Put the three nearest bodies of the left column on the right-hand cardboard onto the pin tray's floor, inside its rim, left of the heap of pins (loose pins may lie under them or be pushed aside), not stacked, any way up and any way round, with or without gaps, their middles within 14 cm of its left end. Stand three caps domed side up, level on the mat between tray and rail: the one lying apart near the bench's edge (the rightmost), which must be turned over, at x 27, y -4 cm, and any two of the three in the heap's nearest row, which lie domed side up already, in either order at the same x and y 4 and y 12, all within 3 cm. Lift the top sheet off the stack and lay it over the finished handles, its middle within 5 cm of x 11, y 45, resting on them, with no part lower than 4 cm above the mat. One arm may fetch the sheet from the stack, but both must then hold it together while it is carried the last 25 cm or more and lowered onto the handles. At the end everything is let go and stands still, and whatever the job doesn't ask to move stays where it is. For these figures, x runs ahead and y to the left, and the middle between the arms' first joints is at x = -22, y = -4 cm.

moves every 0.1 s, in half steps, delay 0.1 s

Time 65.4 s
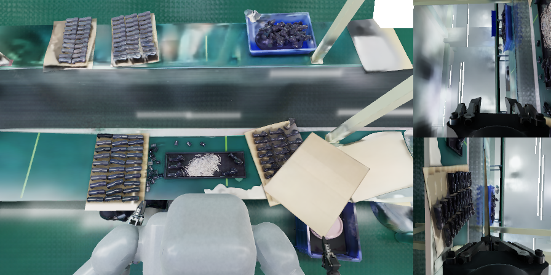C571 R618766239492521597495402520003e589669161 L426765268531500595500600500044e375684170

R413534662504456500498e615524585
R387534666506454502498e619532601
R365530663508454501498e616538617
R340526653508454503498e607540632
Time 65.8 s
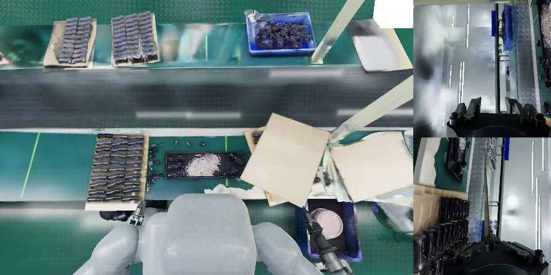C571 R599773271465518592488402514003e610674180 L426765268531500595500600500044e375684170

R319518639506454505498e596546645
R301510620507454507498e581550654
R289500597507456509498e565554661
R283492574507458511498e547558663
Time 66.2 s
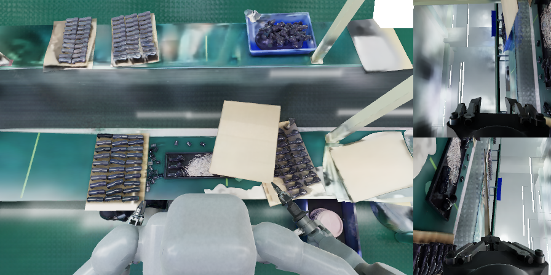C571 R564776296440513579487401506003e626683207 L426765268531500595500600500044e375684170

R283484548505460512498e529558660
R291476527503464512498e513556655
R302470506503468512498e500554646
R318470487501470512498e489552633
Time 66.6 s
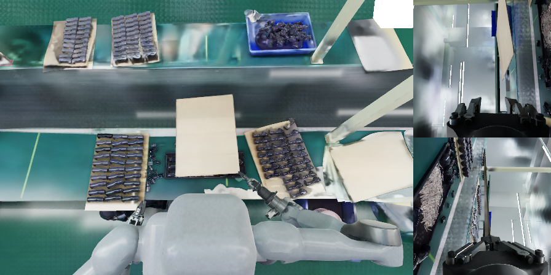C571 R524773303423506564493400500003e630693236 L426765268531500595500600500044e375684170

R342466479499472512498e480544620
R368464477501478510498e476538600
R395470472501482508498e476530578
R424476474498486506498e481522558
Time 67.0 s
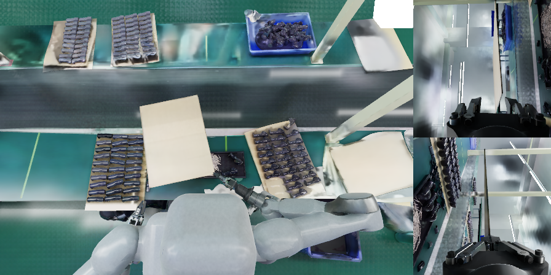C571 R501768300415501553498400500003e627700254 L426765268531500595500600500044e375684170

R455486484498492502498e487512533
R479494492e495506514
R494498496
hold
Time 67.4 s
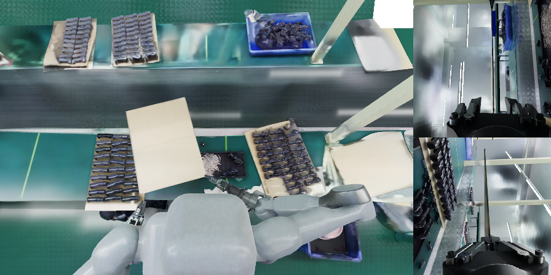C571 R493765298413500549500400501003e625703261 L426765268531500595500600500044e375684170

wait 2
L506500524
L514502545
L519494557
L521496557
